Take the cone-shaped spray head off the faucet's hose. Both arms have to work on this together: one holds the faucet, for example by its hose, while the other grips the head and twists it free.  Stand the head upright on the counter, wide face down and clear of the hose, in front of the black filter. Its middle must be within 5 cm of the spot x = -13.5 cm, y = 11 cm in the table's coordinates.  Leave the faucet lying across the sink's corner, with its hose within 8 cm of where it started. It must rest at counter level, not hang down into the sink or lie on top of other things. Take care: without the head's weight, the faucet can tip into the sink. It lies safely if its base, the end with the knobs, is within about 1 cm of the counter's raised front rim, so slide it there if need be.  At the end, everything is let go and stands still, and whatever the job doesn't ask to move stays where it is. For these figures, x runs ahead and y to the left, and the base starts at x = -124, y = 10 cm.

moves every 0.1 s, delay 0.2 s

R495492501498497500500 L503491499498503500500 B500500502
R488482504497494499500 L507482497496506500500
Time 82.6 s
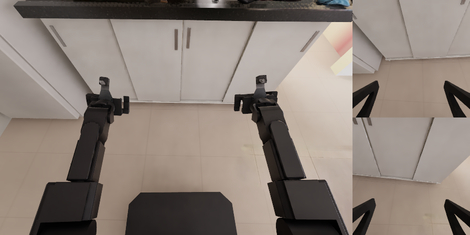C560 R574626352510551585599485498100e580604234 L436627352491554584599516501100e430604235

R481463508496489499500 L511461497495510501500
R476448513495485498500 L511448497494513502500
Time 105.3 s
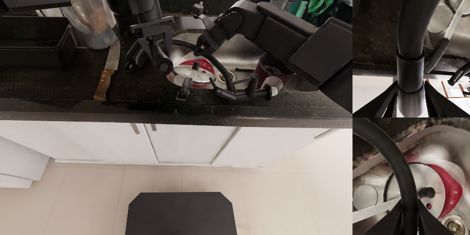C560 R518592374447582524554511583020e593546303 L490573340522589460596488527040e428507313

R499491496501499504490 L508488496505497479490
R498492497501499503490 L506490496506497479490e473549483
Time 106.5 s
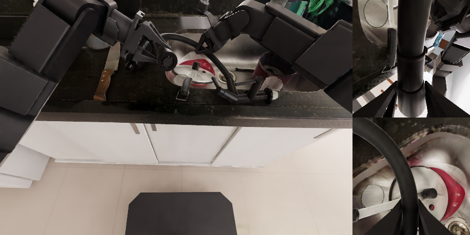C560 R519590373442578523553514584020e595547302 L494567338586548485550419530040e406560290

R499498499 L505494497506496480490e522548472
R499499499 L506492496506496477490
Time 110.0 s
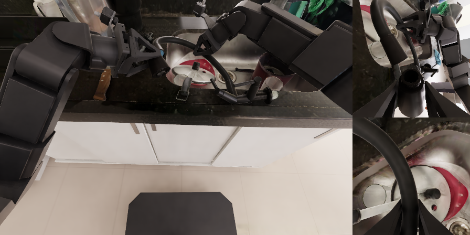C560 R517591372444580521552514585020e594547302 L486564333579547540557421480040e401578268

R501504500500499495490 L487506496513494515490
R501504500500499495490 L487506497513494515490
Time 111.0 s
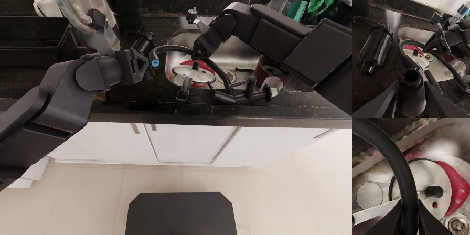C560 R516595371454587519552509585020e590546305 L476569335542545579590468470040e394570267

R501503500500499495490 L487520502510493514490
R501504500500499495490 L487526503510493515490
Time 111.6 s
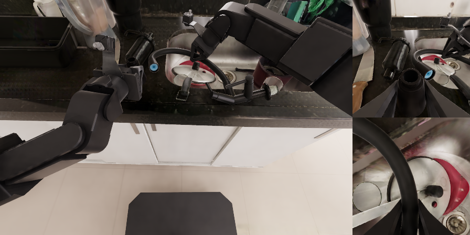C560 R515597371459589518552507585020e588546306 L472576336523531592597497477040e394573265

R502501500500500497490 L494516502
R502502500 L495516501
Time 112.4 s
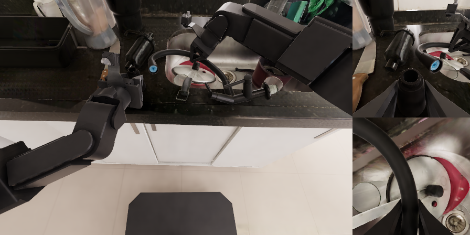C560 R515597371461590518552506585020e587545306 L470583336521530593598499479040e395575262

R502500501 L497503502
R502500501 L497503502
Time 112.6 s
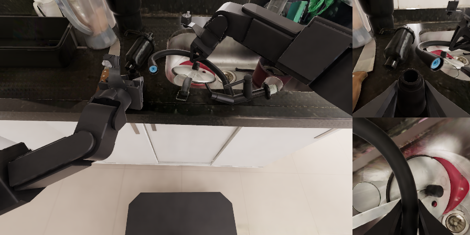C560 R515597371461590518552505585020e587545306 L470583336521530593598499479040e395575262

L497503502
L497503502
L497503502
L497503502
L497502501
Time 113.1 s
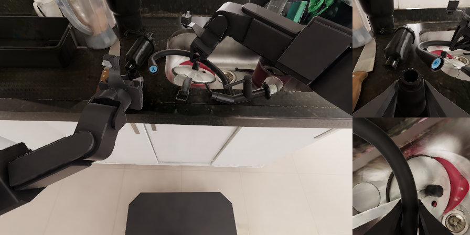C560 R515598371461590518552505585020e587545306 L470584336520530593598499479040e395575262

L498502501
L498502501
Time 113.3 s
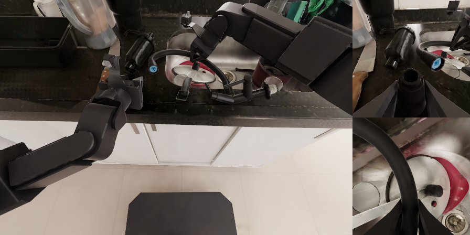C560 R515598371461590518553505585020e587545306 L470584337520529593598500479040e395575262

L499502501
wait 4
R500500500500500500531 L500501500500500500524
R500500500500500500531 L500500500500500500524
R509480495500500500528 L497485482500500500522
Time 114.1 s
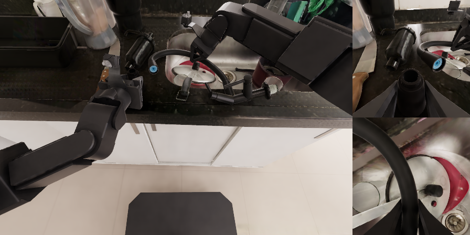C560 R515597371461590518553505585022e587545306 L470584337520529593598500479040e395575262

R517461491499500500508 L495466462501501499505
R521443489 L497451450502503498500
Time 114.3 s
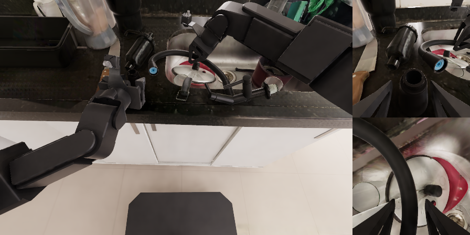C560 R517597371463591517553505584049e589544306 L468585336517533593598501482061e394574262

R521439491503499502500 L497451449501503498500
R509463491503498502500 L503467468501504496500
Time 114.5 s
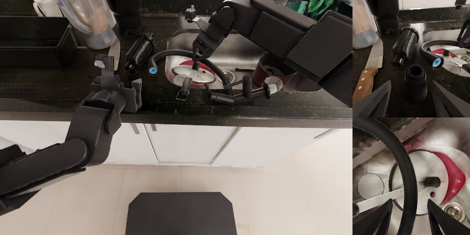C560 R522587370463592517554506584050e593541305 L465577327515532594598503483062e392572261

R501487493502498501500 L504482487502504496500e497499495
R497501494 L500491498e499501496
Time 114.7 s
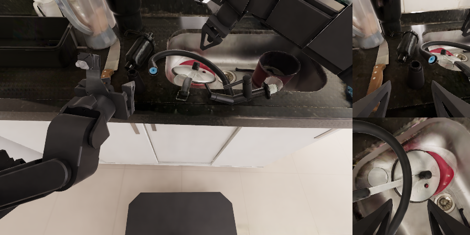C560 R525577369462591519554505584050e597538304 L466571320519532593598500480062e390571261

R498503494 L499493498
R497503494 L500495497
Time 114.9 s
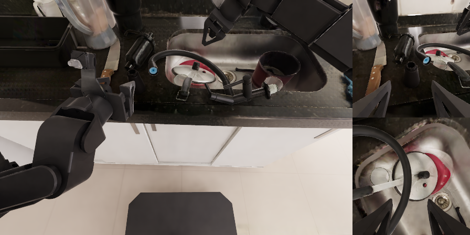C560 R525576369462591519554504584050e598537303 L466570320519531593598500480062e390571260

R498503495 L500495497
R499503496 L500496497
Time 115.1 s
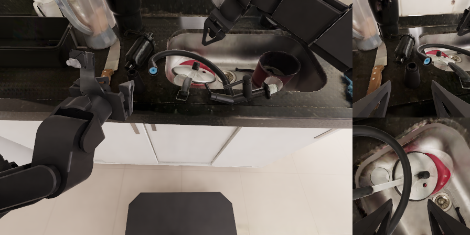C560 R524576368462590519553504585050e598537303 L466570320519531593598500480062e390571260

R500503497 L500497498
R501503498 L500498499
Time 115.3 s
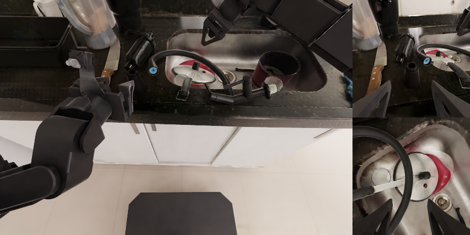C560 R524576368462590519553504585050e598537303 L466569320520531593598499479062e390571260

R501503499
R502503499
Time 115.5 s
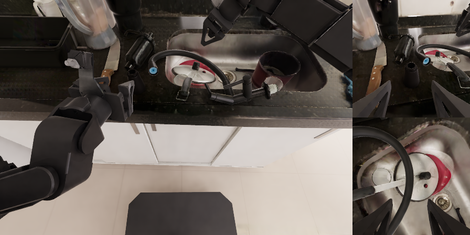C560 R524576368462590519552504585050e598537303 L466569319520531593598499479062e389571260

R501503499
R501502499
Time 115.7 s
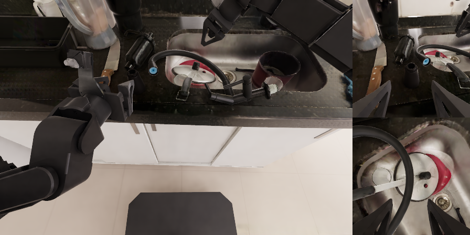C560 R524576368462590519553504585050e598537303 L466569319520531593598499479062e389571260

hold
hold
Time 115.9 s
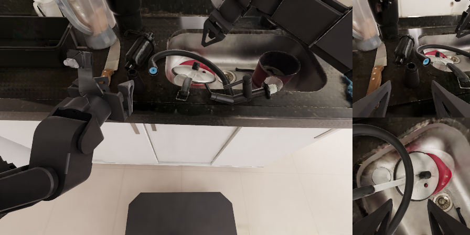C560 R524577368462591519553504585050e598537303 L466569319520531593598499479062e389571260

hold
hold
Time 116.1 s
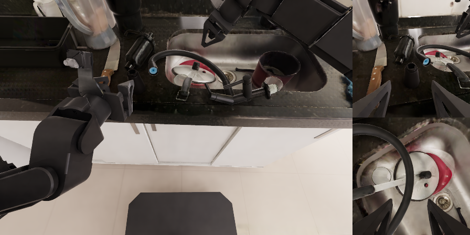C560 R524577368462590519553504585050e598537303 L466569319520531593598499479062e389571260

hold
hold
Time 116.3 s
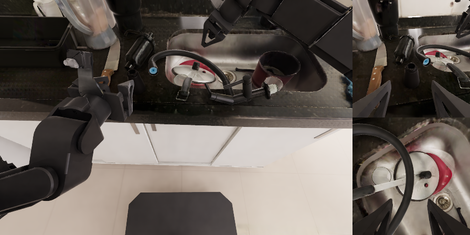C560 R524577368462590519553505585050e598537303 L466569319520530593598499479062e389571260

hold
hold
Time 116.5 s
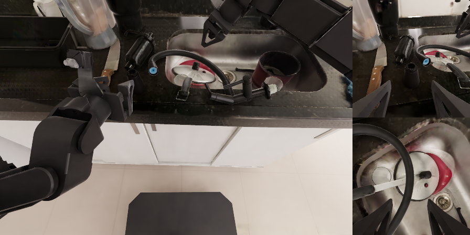C560 R524577368462590519553505585050e598537303 L466569319520530593598499479062e389571260

hold
hold
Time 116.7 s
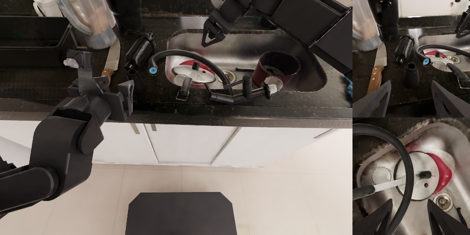C560 R524577368462590519553505585050e598537303 L466569319520530593598499479062e389571260

hold
hold
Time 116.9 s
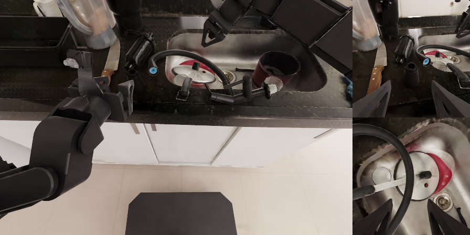C560 R524577367462590519553505585050e598537303 L466569319520530593598499479062e389571260

hold
hold
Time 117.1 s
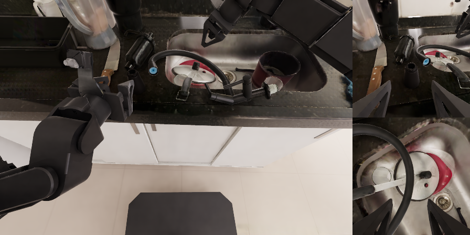C560 R524577367462590519553505585050e598537303 L466569319520530593598499479062e389571260

done
